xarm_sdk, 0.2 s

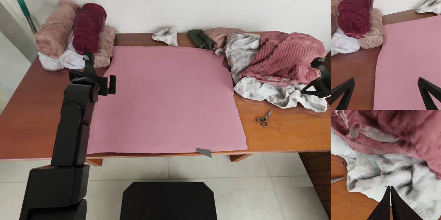R 599 -561 77, 32 17 -93, 47 -88 0, 1. L 611 278 143, 86 10 -51, 0 -98 -18, 99. Base. Camera 219 26 567, 51 0 -86, 0 -100 1
right.set_servo_cartesian([599.0, -560.6, 77.0, -179.9, -21.1, 27.7])
right.set_gripper_position(13)
left.set_servo_cartesian([610.8, 277.9, 143.3, -160.2, -57.3, -16.6])
left.set_gripper_position(843)
base.move(0.0, 0.0, 0.0)

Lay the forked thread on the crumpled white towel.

right.set_servo_cartesian([601.0, -560.5, 79.3, -180.0, -21.4, 27.7])
right.set_gripper_position(0)
left.set_servo_cartesian([610.8, 277.8, 143.2, -160.3, -57.2, -16.5])
left.set_gripper_position(842)
